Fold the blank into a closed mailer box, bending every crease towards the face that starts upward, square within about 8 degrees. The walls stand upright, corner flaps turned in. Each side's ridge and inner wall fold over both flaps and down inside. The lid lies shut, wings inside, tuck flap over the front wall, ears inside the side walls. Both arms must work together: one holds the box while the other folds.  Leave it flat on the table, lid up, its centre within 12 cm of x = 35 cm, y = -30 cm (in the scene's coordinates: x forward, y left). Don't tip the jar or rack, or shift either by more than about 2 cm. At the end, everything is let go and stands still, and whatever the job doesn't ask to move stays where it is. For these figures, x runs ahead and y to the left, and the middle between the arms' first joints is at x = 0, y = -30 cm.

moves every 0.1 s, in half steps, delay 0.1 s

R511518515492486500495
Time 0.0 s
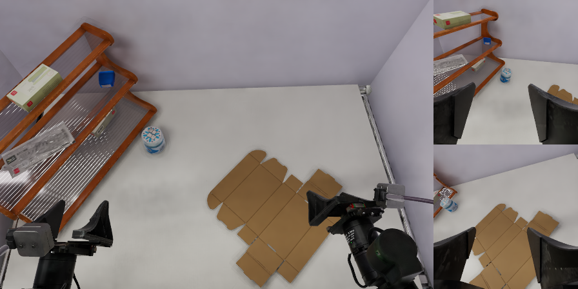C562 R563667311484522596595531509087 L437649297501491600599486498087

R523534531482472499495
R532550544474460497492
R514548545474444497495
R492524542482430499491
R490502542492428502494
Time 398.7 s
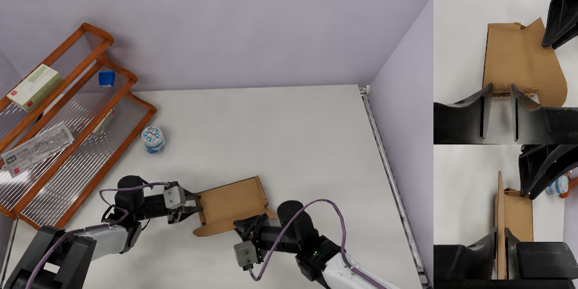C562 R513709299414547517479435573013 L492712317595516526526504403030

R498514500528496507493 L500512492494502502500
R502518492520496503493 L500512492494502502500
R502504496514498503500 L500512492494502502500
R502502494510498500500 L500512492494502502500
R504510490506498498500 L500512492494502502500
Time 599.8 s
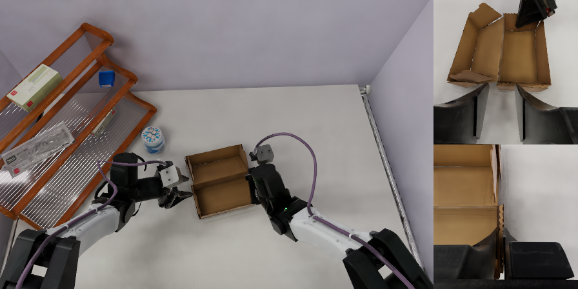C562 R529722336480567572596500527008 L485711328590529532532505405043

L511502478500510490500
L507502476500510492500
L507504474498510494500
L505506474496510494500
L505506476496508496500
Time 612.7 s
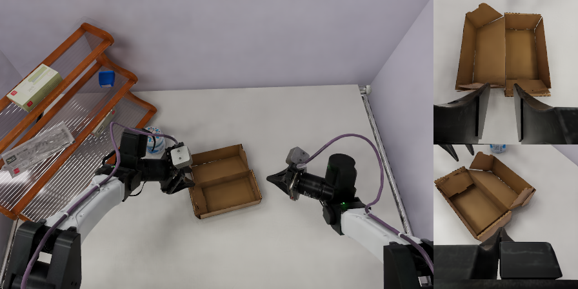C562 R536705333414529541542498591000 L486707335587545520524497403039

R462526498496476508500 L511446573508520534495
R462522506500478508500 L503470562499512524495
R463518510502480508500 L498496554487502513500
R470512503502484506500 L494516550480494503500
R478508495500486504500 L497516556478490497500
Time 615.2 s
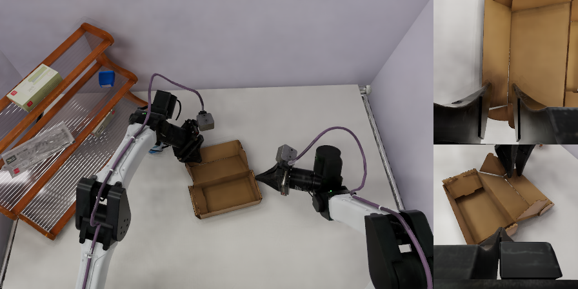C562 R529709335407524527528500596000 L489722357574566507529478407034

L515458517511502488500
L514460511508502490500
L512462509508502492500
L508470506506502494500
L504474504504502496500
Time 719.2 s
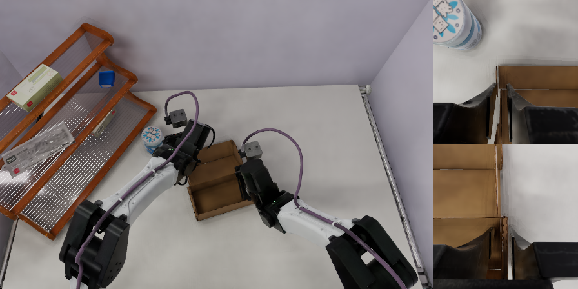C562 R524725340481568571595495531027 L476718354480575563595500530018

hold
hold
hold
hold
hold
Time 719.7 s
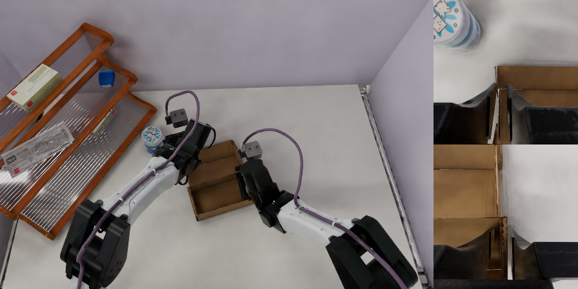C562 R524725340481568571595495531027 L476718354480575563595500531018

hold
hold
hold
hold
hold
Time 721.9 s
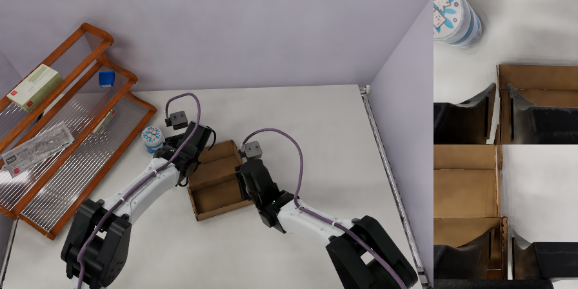C562 R524725340481568571595495531027 L476720353478575562595501531021

L502488504
L502488502
L498490500502502500505
L498490498502500500505
L496490498502500498507
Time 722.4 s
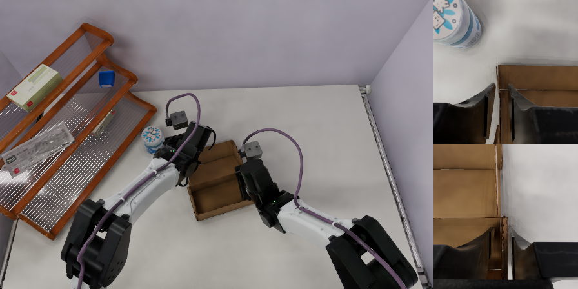C562 R524725340481568571595495531027 L476720354479575563595501531024

L494488500
L494486500502500498507
L494484502
L492486502502500498506
L490488502
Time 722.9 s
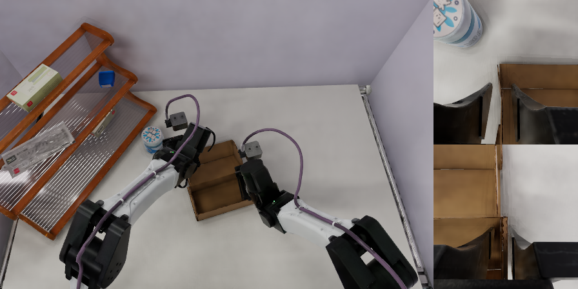C562 R524725340481568571595495531027 L475720353479575563595501531033

L490488502
L492488504
L496488504
L496488504
L496488502
L498488502
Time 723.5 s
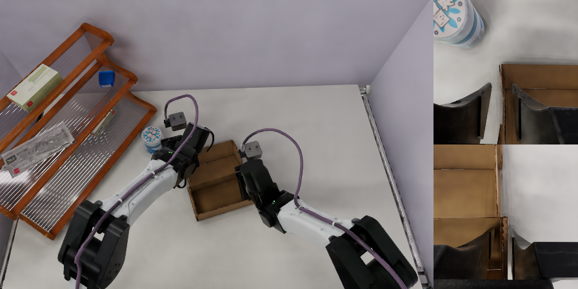C562 R524725340481568571595495531027 L475719353479575563595502531035

L498492502
hold
hold
L502504498
hold
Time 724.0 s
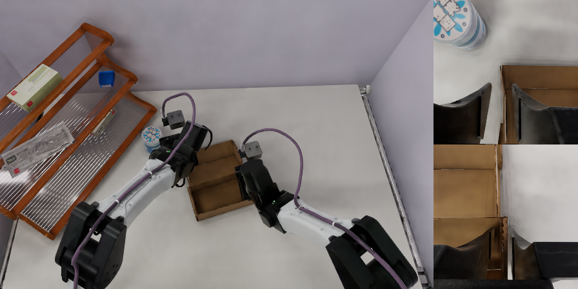C562 R524725340481568571595495531027 L474718353479574563595500531035

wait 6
L500498502496500500500
L498492502494500500500
L498486504492500498500
L498480510492500498500
L495478512490498496500
L494486510488500497500
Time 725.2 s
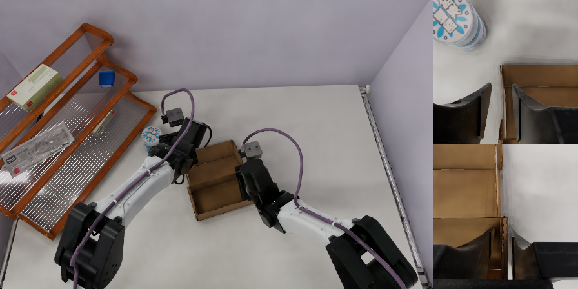C562 R524725340481568571595495531027 L474715354481576562595499530035

L494504510480500497500
L492522510474500497500
L490538510468500497496
L486548503462502496500
L486550499460502494495
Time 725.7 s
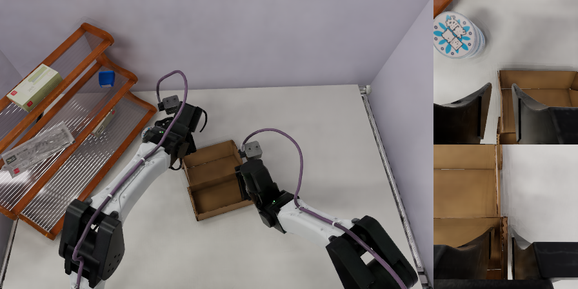C562 R524725340481568571595495531027 L474710358484579559595497531035

L488544497460502494500
L492546492468502497500
L495550482474504499500
L497554476480504501500
L499552482486504503500
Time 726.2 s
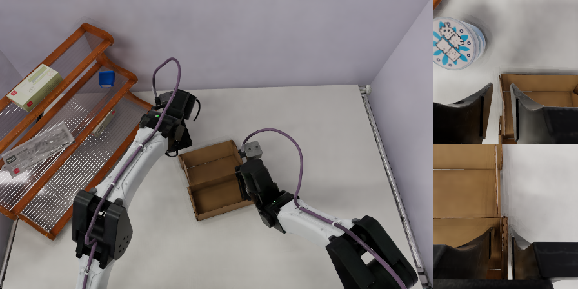C562 R524725340481568571595495531027 L472713360488588546595497531031

L497556486488502503500
L496558490488502503500
L498550496492500502500
L500550498494500502500
L498556498492500502500
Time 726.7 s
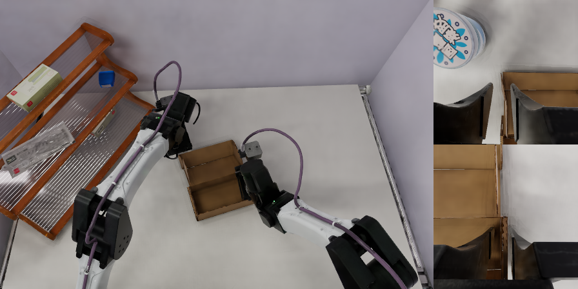C562 R524725340481568571595495531027 L472716359488589544595498531031

L498554496492500502500
L498546498494500502500
L498544498492500502500
L496542496492500502500
L498538498492500502500
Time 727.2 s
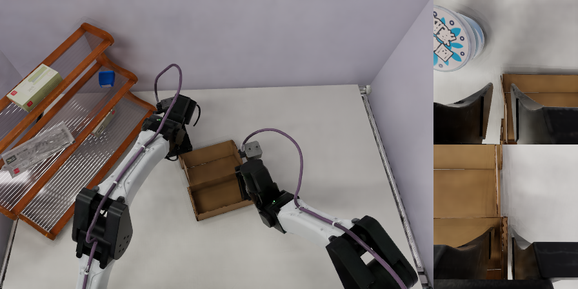C562 R524725340481568571595495531027 L472718359488589544595498531031

L496538498492500502500
L496534498494500502500
L498522498
L500504502
hold
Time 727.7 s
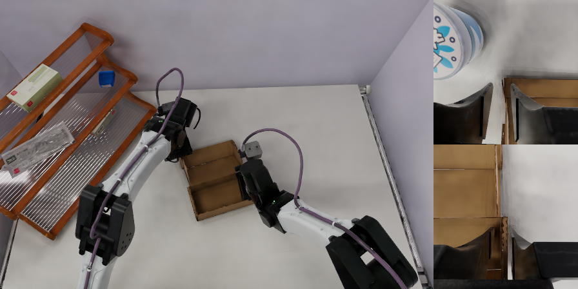C562 R524725340481568571595495531027 L471723358487590541595500531031

hold
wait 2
L500498498500500500494
L500498498500500500494
L500498498500500500495
hold
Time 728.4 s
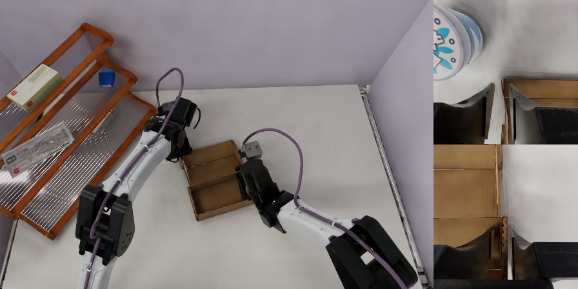C562 R524725340481568571595495531027 L472723358487590541595499531025

hold
L500496500
L500496500
L500496500
L500494500
L500494502
L500494502
L502494502500500500493
L500494502500500500493
L500494502500500500495
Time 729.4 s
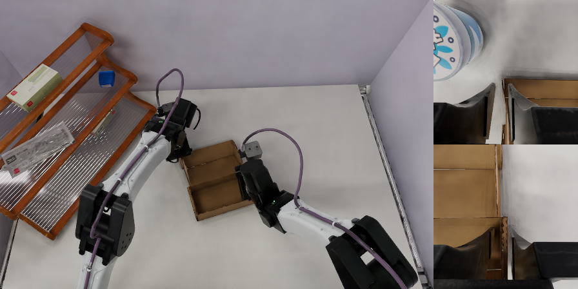C562 R524725340481568571595495531027 L471724358487590541595500531021

L500494502
L500492502
L500494502
L502494502
hold
hold
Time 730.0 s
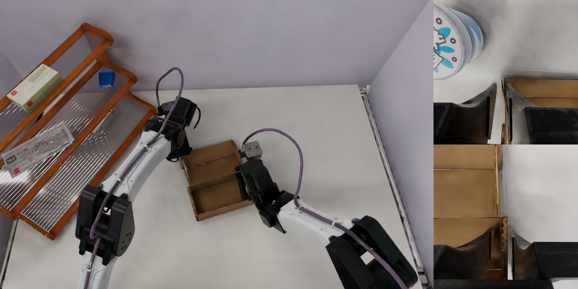C562 R524725340481568571595495531027 L472722358487590541595499531018

L500504498
L500504498
L500504500500500500494
L500504500500500500494
L500504500
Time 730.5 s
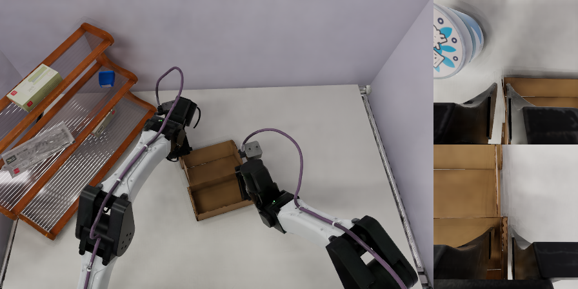C562 R524725340481568571595495531027 L471722358487590541595500531015

L500504500
hold
L500504500
L500504500
L500504500
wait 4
L500504500
L500504498
L500504498
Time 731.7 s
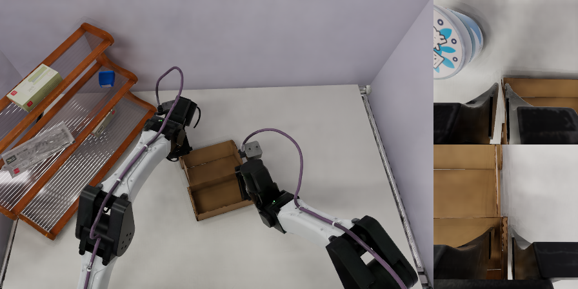C562 R524725340481568571595495531027 L472722359487590541595499531013

L498504498
L498504498
L498504498
L500504498
L500504498
L498504498
L500504498500500500495
L500502498500500500495
hold
L502494502
L500494502
L502494502
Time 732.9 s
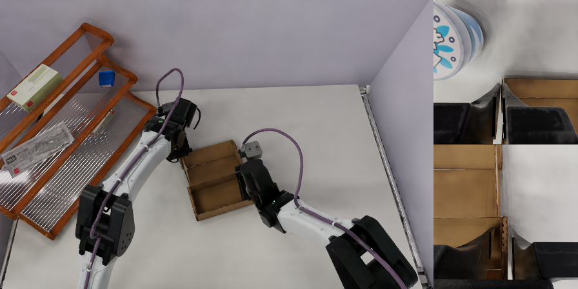C562 R524725340481568571595495531027 L471723358487590541595500531006

L500494502
L500494502
L500496502
L500496502
L500496502
L500496500
L500496502
L500496500
L500496500
L500496500
L500496500
hold
L500496500
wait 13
L502496500
hold
hold
L502496502500500500494
L502498502500500500494
L502498502
L502496502
hold
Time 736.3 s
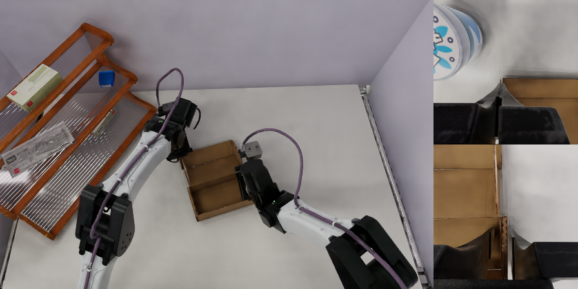C562 R524725340481568571595495531027 L472723358488590541595499531000

hold
hold
hold
L500504502
L500506500
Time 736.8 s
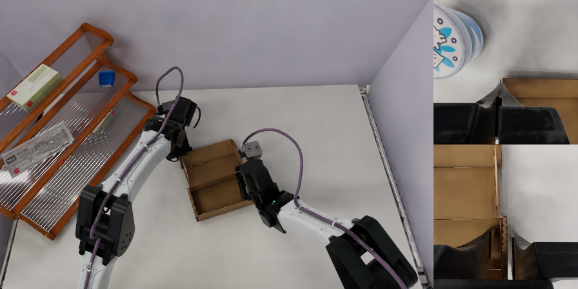C562 R524725340481568571595495531027 L472722358487590541595499531000

L500506500
L500506500
L500506500
L500506500
L500506500
L500506500
L500506500
L500506500
L500506500
L500506500
L500506500
L500506500
L500506500
L500506500
L500506500
L500506500
L500506500
L500506500
L500506500
L498506500
L498506500
L500504500
L500504500
L500504500500500500514
L498506500500500500507
L500504500500500502506
L498504494
L498502494
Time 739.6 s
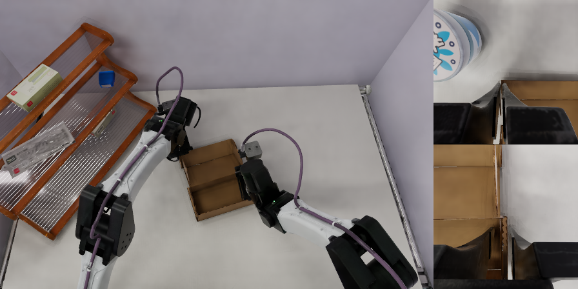C562 R524725340481568571595495531027 L472722359488590542595499531005

L496500494
L496498494
L496498494
L498500494
L498498496
hold
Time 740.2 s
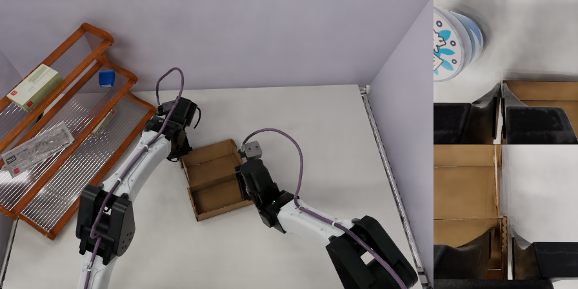C562 R524725340481568571595495531027 L471723359487590542595500531005

hold
L500498502500500498508
L502496502500500498508
L502496502500500498506
L504496502
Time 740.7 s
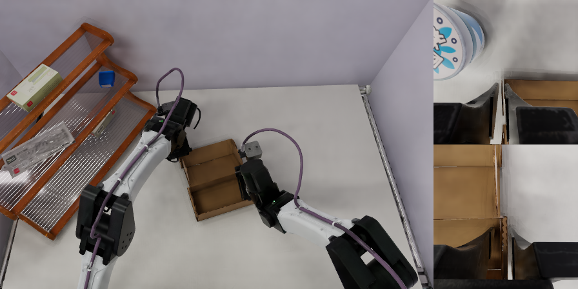C562 R524725340481568571595495531027 L471723358486590541595501531012

L504496504
L504496506
L504496504502500498507
L504498502502500498507
L504500500500502498505
